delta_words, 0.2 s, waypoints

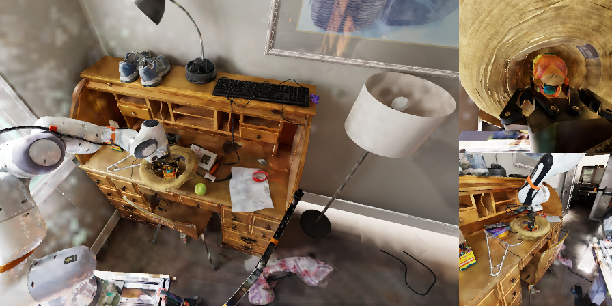R -322 957 709, 2 100 -2, 100 -2 6, 64. Camera 1028, 0 75 66, 100 0 0

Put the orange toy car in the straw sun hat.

R right 1 down 12 away 7 tipaway 2 tipleft 1 close 40
